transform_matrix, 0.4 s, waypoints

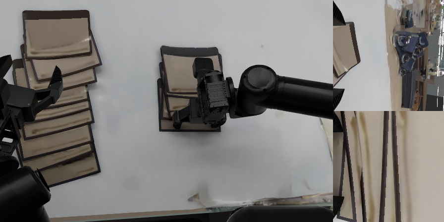R 365 -66 -5, -10 -3 -99, 0 -100 3, 94. L 472 338 196, 93 -24 -29, -24 -97 3, 94. Camera 151 198 863, 28 -20 -94, -6 -98 19
right matrix: 0.995 0.005 -0.104 0.365 0.001 -0.999 -0.034 -0.066 -0.105 0.034 -0.994 -0.005; gripper: 0.094
left matrix: 0.286 -0.242 0.927 0.472 -0.046 -0.970 -0.239 0.338 0.957 0.025 -0.289 0.196; gripper: 0.094

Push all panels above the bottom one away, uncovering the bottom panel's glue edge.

right matrix: 0.994 0.000 -0.110 0.371 -0.001 -1.000 -0.007 -0.064 -0.110 0.007 -0.994 0.000
